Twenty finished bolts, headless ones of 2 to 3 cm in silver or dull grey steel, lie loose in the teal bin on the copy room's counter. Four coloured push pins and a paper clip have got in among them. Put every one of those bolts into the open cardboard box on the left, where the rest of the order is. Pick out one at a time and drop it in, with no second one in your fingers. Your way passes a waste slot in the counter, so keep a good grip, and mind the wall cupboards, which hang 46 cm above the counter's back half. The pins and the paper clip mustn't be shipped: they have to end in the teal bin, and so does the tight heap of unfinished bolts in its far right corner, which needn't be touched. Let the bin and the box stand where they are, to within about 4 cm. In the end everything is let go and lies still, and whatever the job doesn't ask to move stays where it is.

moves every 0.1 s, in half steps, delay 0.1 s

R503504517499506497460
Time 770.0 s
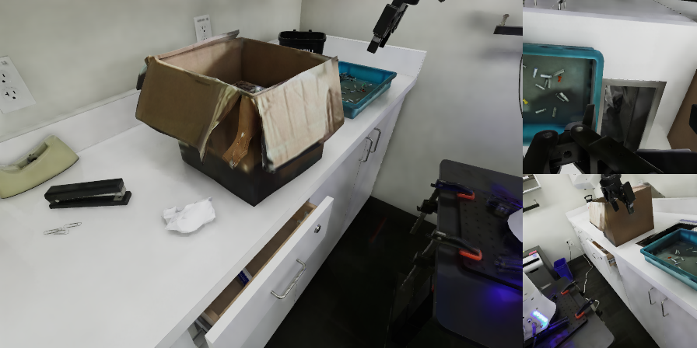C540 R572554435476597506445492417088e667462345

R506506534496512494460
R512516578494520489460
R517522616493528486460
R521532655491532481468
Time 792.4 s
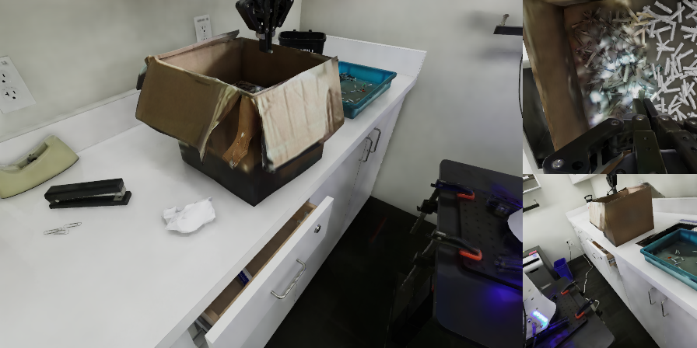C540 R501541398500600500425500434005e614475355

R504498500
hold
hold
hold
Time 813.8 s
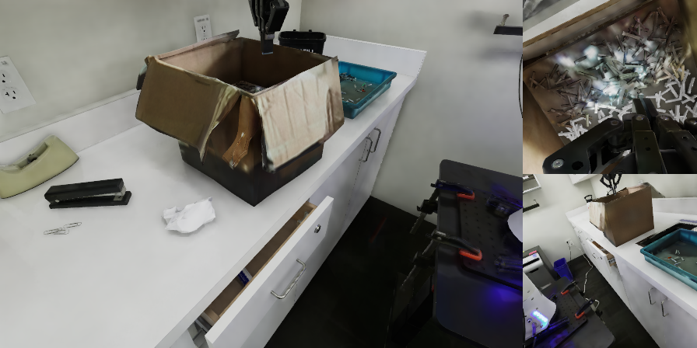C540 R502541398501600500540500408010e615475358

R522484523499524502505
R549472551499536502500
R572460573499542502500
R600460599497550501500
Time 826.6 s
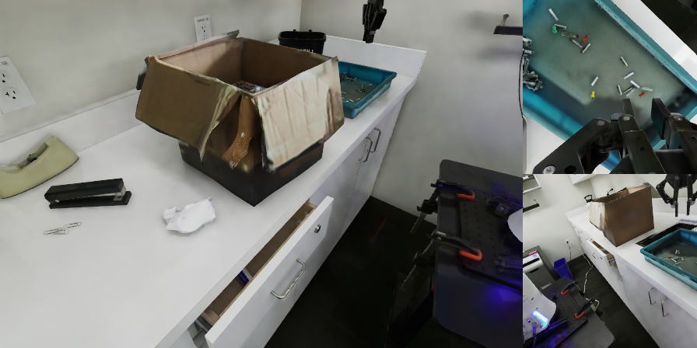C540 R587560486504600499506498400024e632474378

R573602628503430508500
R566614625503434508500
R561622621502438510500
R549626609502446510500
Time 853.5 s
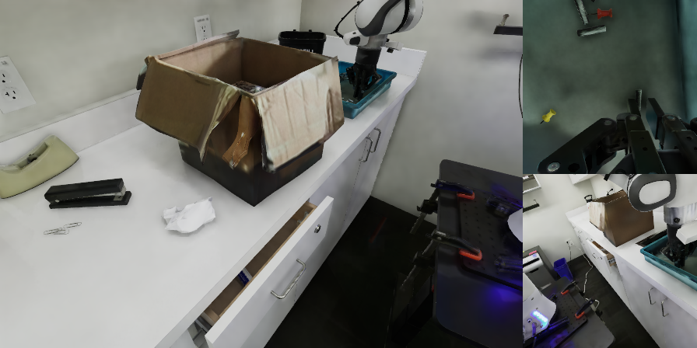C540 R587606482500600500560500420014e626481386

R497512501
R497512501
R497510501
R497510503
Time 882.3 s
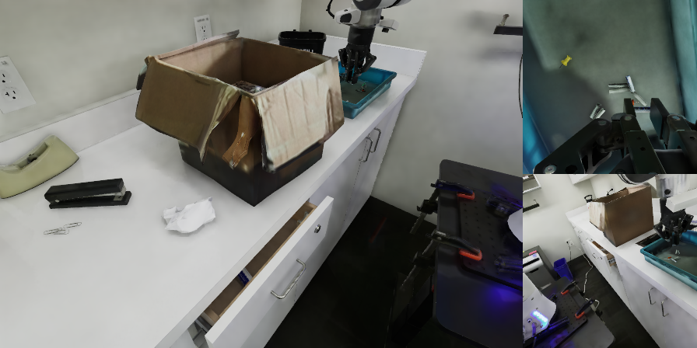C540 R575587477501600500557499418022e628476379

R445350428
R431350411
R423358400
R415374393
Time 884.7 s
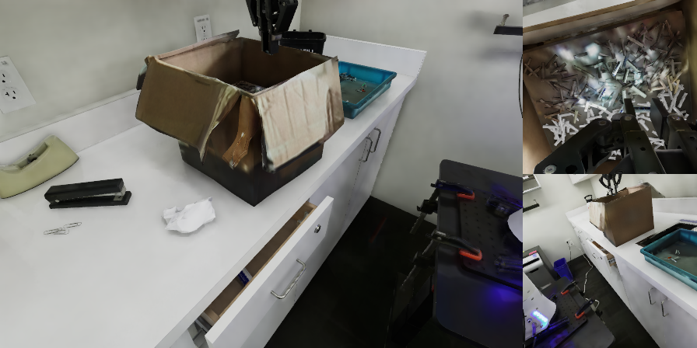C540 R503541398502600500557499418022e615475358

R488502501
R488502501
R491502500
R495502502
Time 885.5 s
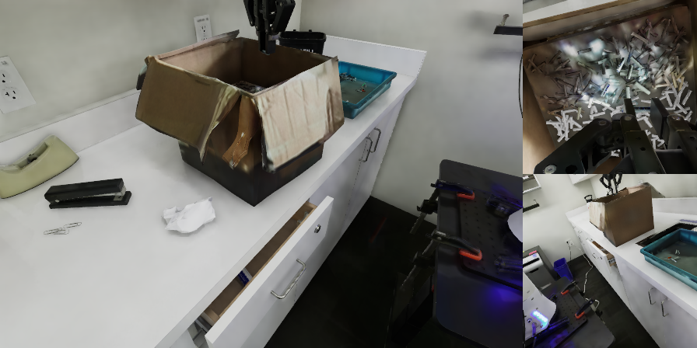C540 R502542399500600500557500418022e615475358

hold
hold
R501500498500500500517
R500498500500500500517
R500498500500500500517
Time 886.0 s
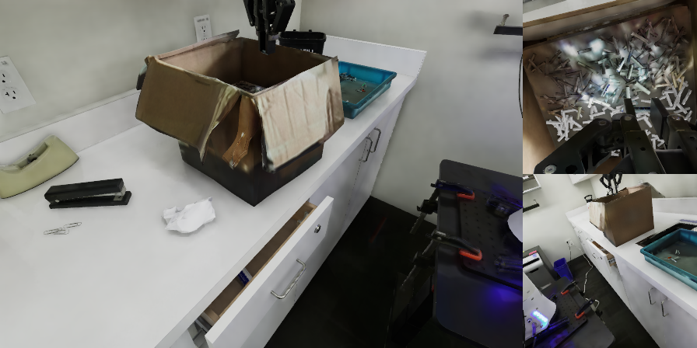C540 R502542399500600500557500418026e615475358

R500498500500500500510
R512490512500498500500
R522484523
R551470552498494499500
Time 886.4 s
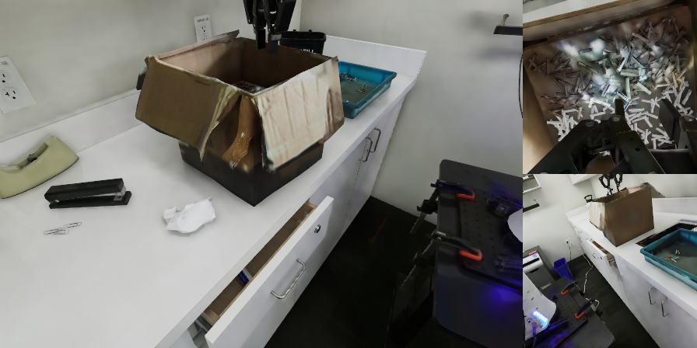C540 R502541399500600500557500418039e615475358

R578460578498492499500
R612458607498490499500
R634464619498490499500
R648484623496488498500
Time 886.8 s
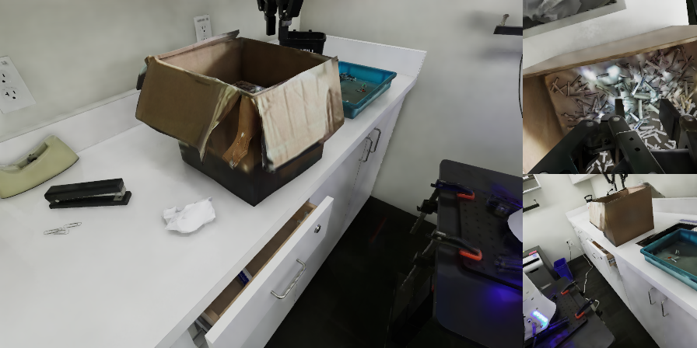C540 R509537413499600502558502419039e619474361

R653502617495488497500
R651522612495486497500
R644534608494486499500
R636546607495486502500
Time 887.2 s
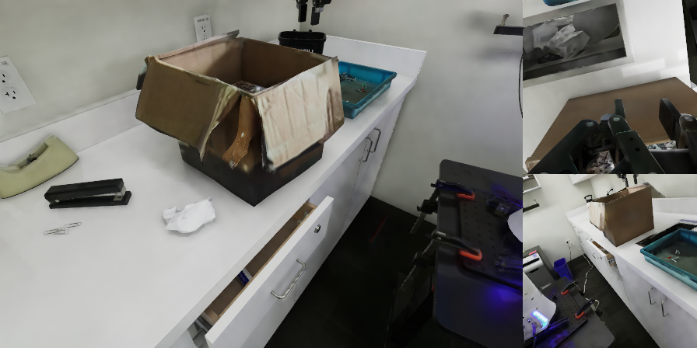C540 R530536436502600502561501420039e626471364

R631554607497486503500
R626562604496486505500
R623568601496486505500
R618578598495486506500
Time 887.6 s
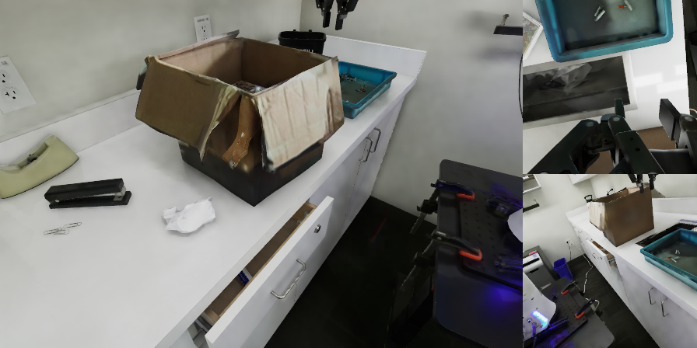C540 R550544456503600502564500423039e631470368

R610586599495486506500
R603598601495488506500
R598606603495488506500
R591616599495488506500
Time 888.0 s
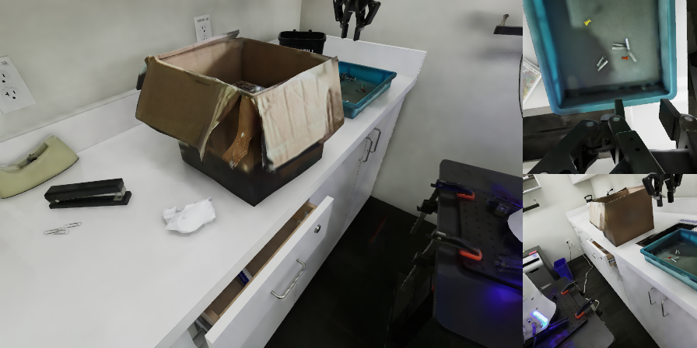C540 R568556473503600502568500426039e632472373

R587622598495488506500
R581632592495490506500
R575638590495490506500
R561640579497490505500
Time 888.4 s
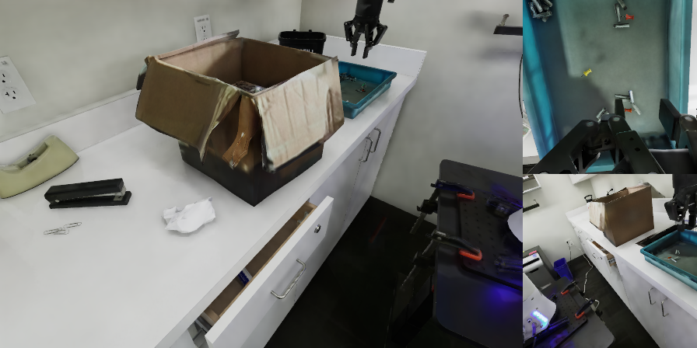C540 R583574489503600501570499429039e631477383

R549638571497492505500
R528622553497494505500
R515608540497494505500
R502578525499494506500
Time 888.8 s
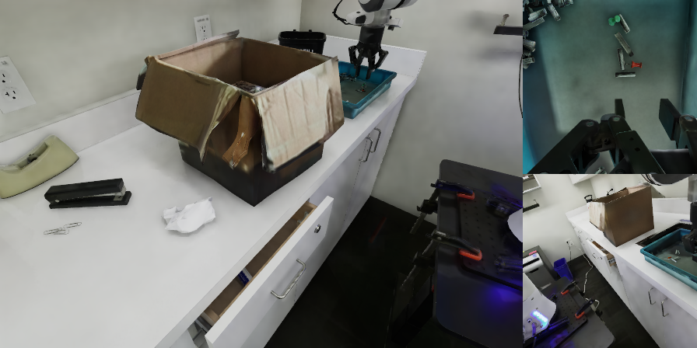C540 R593595498503600500572498431039e629485393

R492556516499496506500
R490528508499496506500
R489510506499498506500
R491498505498498508500
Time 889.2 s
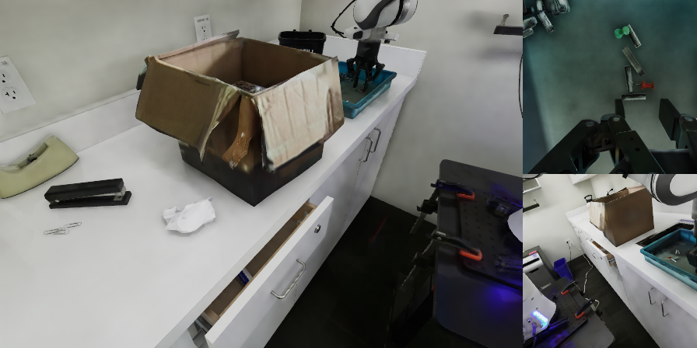C540 R593605500504600500573498431039e627490397

R492496503498498508500
R495496502498498508500
R496498500499498506500
hold
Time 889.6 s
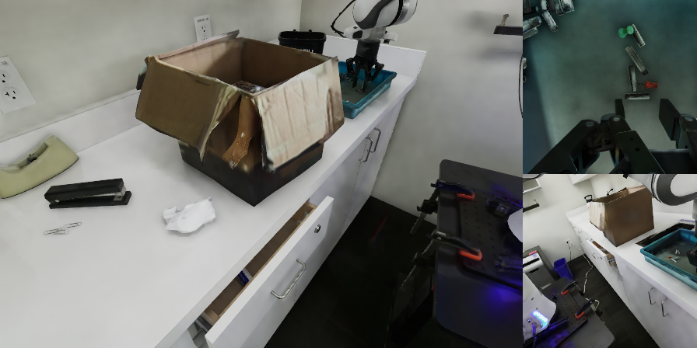C540 R593604501502600500573499431039e627490397

hold
hold
hold
hold
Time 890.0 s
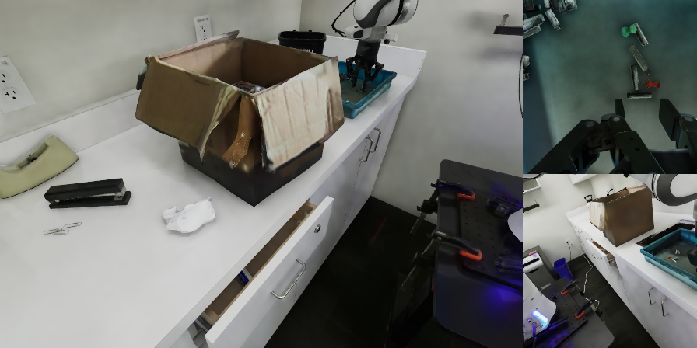C540 R592604501500600500573500432039e627490397

hold
R500510500500512500500
R497520501500524500500
R499524502498522499500
R501526503499518497500
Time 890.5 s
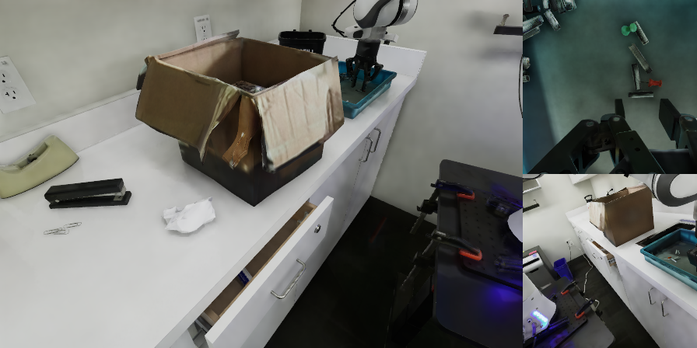C540 R592605501499600500570500429039e627491397

R500524504501512498500
R500518504501510498500
R500514504501508498500
R501512503501506498500
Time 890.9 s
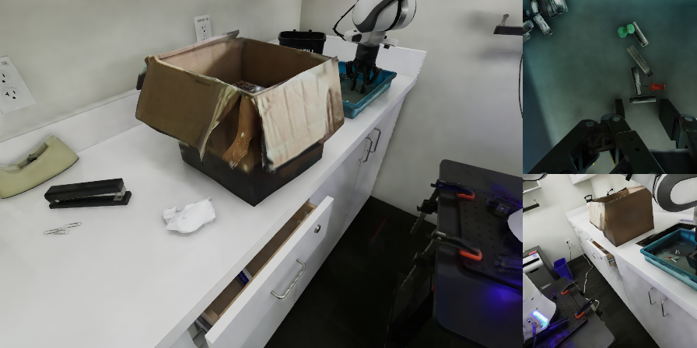C540 R592608501499600499568500427039e626492398

R500512504501506498461
R501512503501506498461
R502508501501506498464
R500510500499506497474
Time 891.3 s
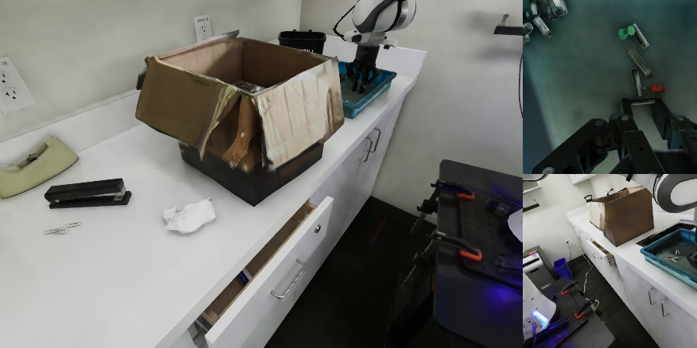C540 R592608501499600500568500426025e626492398

R500502500499506497476
R500492500499506497476
R497468497499506497476
R494444493499506497490
R484416477499506497490
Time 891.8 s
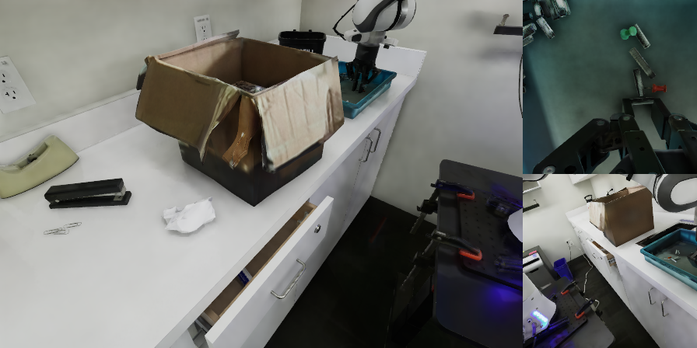C540 R592607502499600500568501426024e626491398

R476396460498506495490
R476404452498506495490
R480422449499506493490
R496454456497506492490
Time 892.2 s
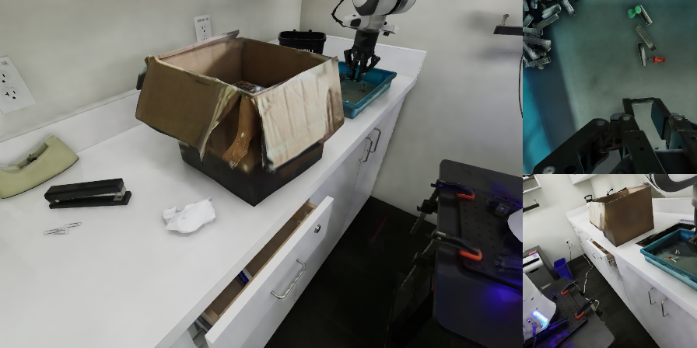C540 R586595500496600501568503426024e627487394

R511480466498506490490
R522494472498506490490
R523500478498506490490
R521498479498504490490
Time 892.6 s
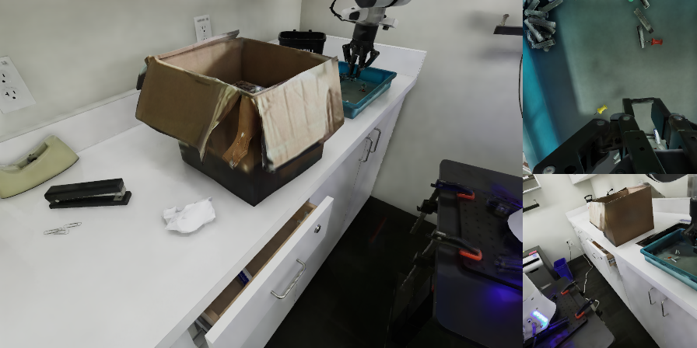C540 R584591498496600500567503426024e627485392

R517494482500504491490
R513492482499504493490
R509492486
R506494492
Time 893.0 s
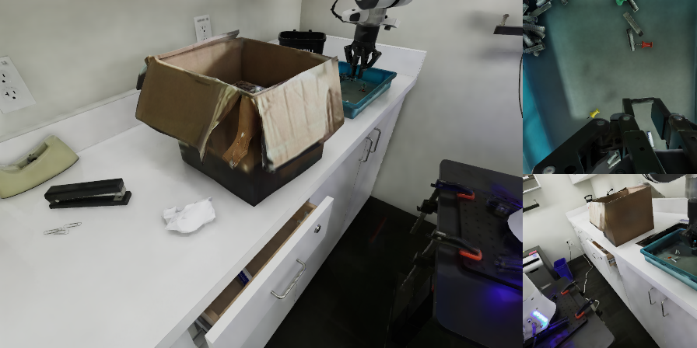C540 R586591496500600500566500425024e627484391

R503498497
hold
hold
hold
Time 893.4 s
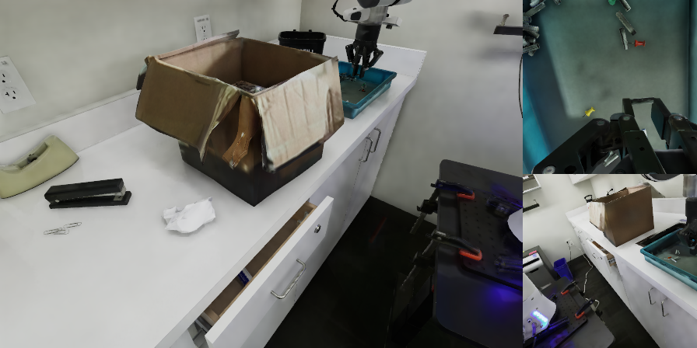C540 R587591495500600500566500425024e628483390

hold
R498502504
R498502504
R498502504
R498502504
R498502504
R497486501
R496468500
R483430485
R470394471
R449366443
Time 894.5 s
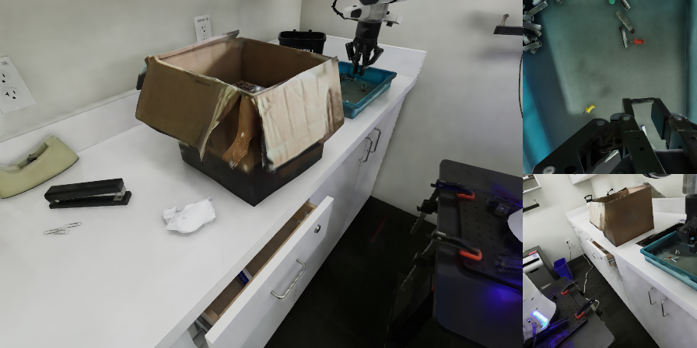C540 R586587494501600500566499425024e628482388

R433354421
R420358401
R413368392
R409384383
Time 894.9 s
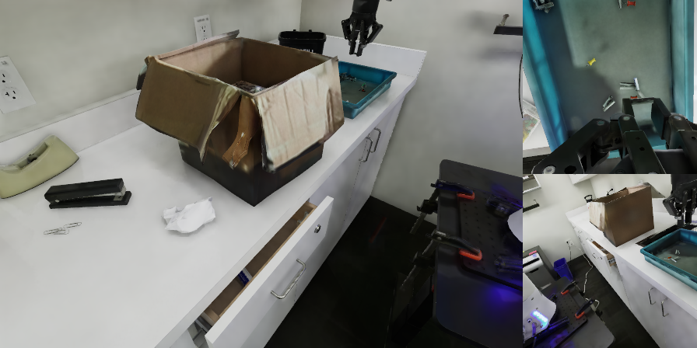C540 R575567484500600500566500425024e630475380

R408398380
R405410377
R404416374
R400424372
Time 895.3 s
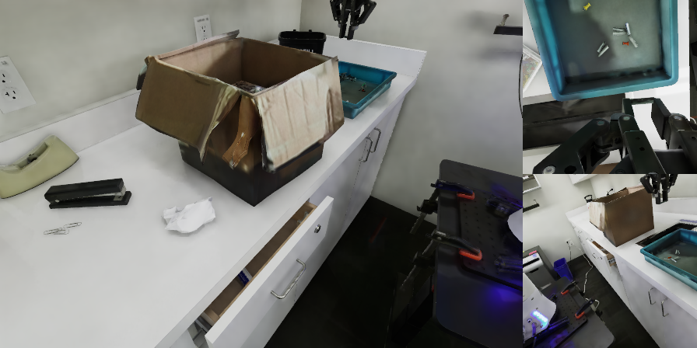C540 R560551465500600500566500425024e632470371

R398428373
R395436374
R391442377
R388452376
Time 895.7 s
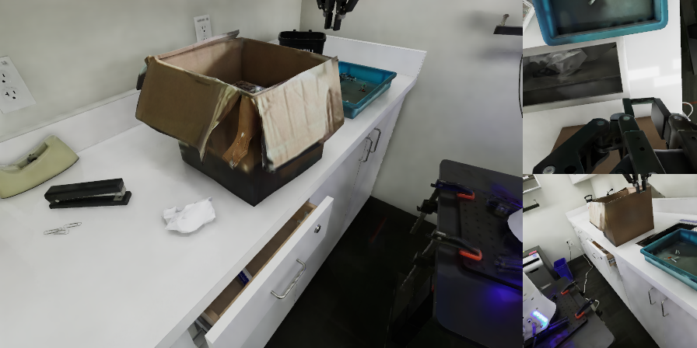C540 R544541445500600500566500425024e632468364

R385460377
R383474376
R378484378
R376502383
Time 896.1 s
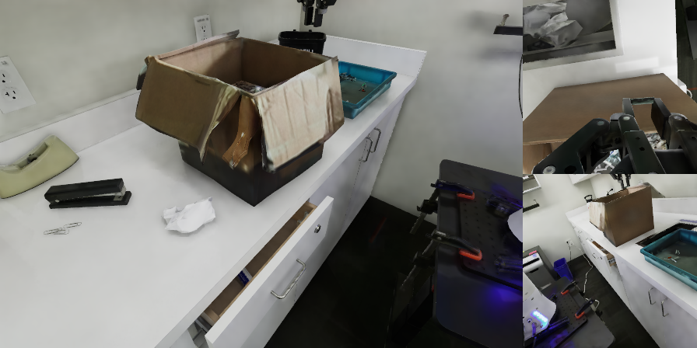C540 R527535423500600500566500425024e629468360

R373518389
R387532406
R399540423
R422536451
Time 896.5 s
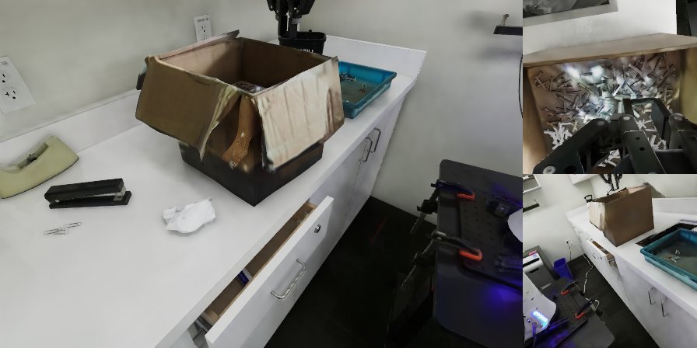C540 R511537404500600500566500425024e622471358

R438530471
R456516491
R468506503
R474500508
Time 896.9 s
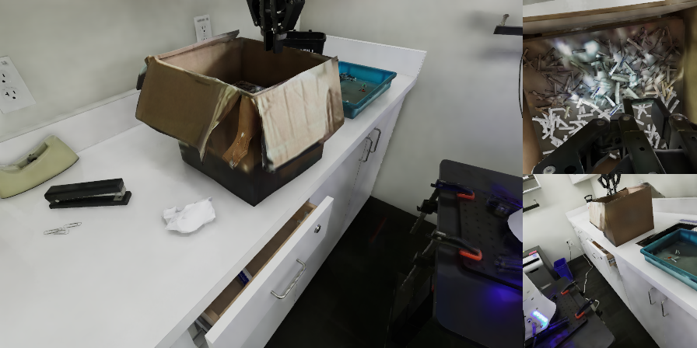C540 R505541398502600499566498425024e617474358

R479500508
R480500506
R482502505
R487504505
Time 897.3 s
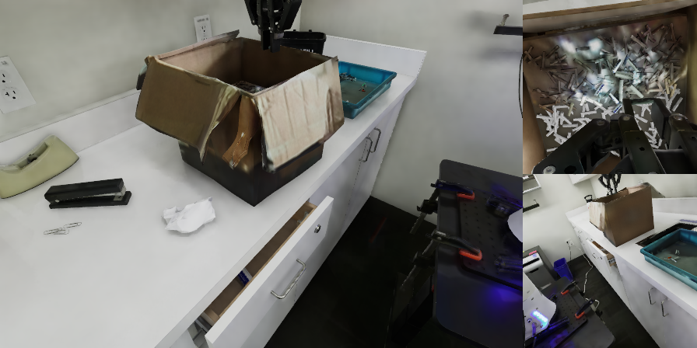C540 R503541398501600500566499425024e616474358

R492504503
R497502503
hold
hold
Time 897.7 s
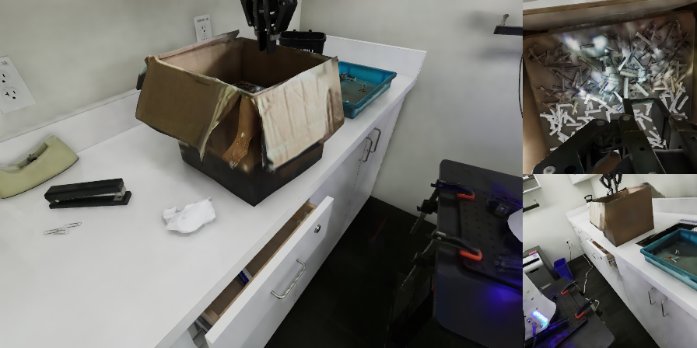C540 R501542399501600500566500425024e615475358

hold
hold
hold
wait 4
R503498497500500500514
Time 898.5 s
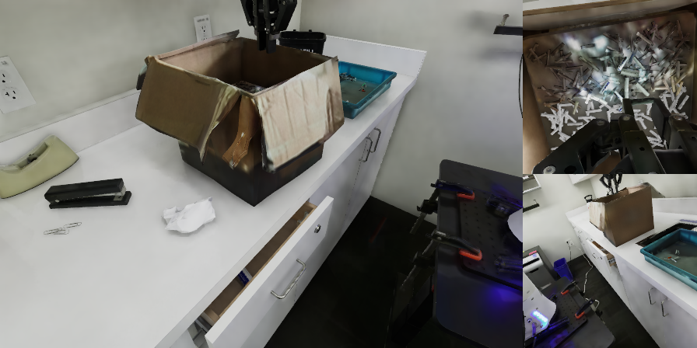C540 R501541399500600500566500425024e615475359

R503498497500500500509
R503498497500500500509
R503498499
R507496503500514500500
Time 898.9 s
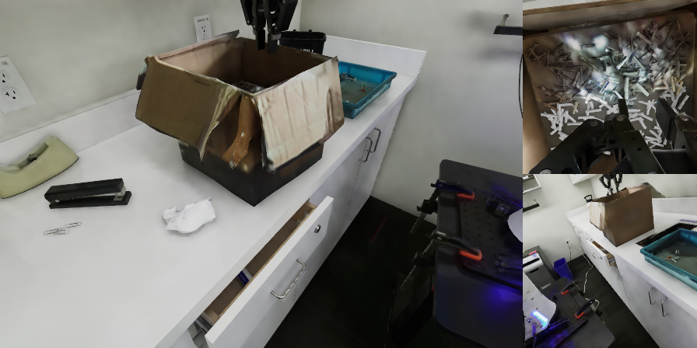C540 R501541399500600500566500425033e615475359

R510492507500526500500
R524482520500540500500
R536476532500550500500
R554470549500560500500
